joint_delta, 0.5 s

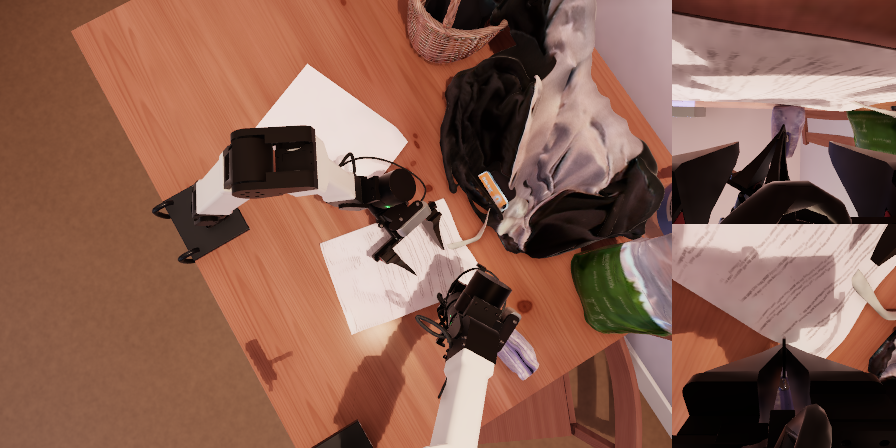R joints 30 107 72 -36 4 87, 353 -104 51, 29 11 -95, 81 50 30, 2. L joints -26 119 49 41 47 19, 339 -10 47, 19 -93 -33, 98 21 -2, 78. Camera 154 47 913, 7 11 -99, 86 -51 0

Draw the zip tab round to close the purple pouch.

R433559610379346610498 L471540548507474480500
